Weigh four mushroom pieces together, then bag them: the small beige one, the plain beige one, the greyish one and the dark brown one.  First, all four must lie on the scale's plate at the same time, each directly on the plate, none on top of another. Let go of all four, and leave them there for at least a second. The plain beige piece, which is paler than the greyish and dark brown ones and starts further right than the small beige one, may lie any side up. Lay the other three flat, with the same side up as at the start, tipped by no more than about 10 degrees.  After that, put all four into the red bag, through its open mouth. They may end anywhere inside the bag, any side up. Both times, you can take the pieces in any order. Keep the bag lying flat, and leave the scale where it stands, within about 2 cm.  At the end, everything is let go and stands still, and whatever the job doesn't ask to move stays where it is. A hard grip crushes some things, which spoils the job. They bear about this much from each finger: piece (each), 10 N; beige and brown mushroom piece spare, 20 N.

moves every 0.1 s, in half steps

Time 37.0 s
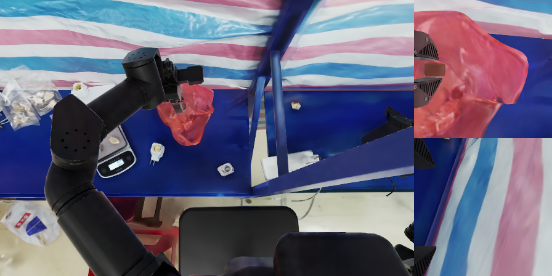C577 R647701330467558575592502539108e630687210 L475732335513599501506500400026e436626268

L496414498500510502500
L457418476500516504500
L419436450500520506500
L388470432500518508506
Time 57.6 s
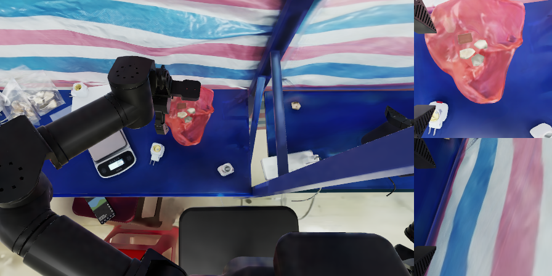C577 R647701330467558575592502539108e630687210 L467710318500600500489500401102e422615255

L502498498498500500509
hold
hold
hold
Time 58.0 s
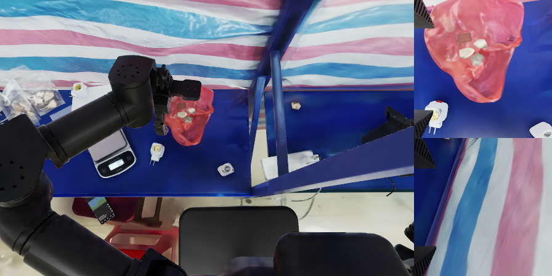C577 R647701330467558575592502539108e630687210 L467710318500600500489500401108e422615255

hold
hold
hold
hold
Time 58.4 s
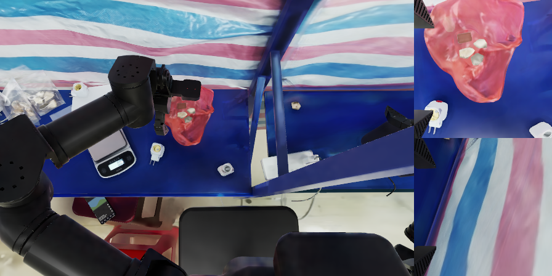C577 R647701330467558575592502539108e630687210 L467710318500600500489500401108e422615255

hold
hold
hold
hold
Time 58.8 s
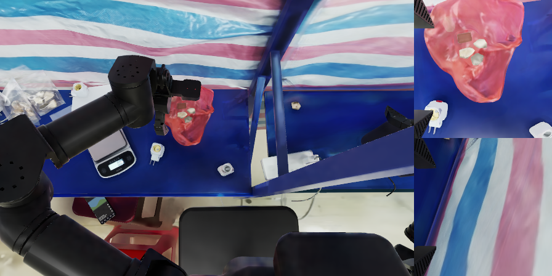C577 R647701330467558575592502539108e630687210 L467710318500600500490500401108e422615255

hold
hold
hold
hold
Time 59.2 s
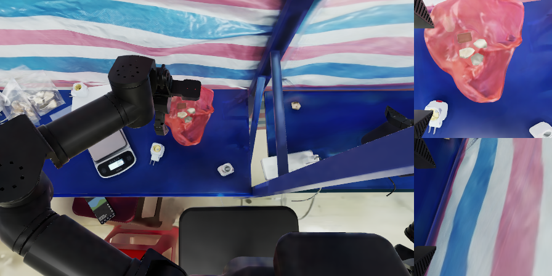C577 R647701330467558575592502539108e630687210 L467710318500600500490500401108e422615255

done
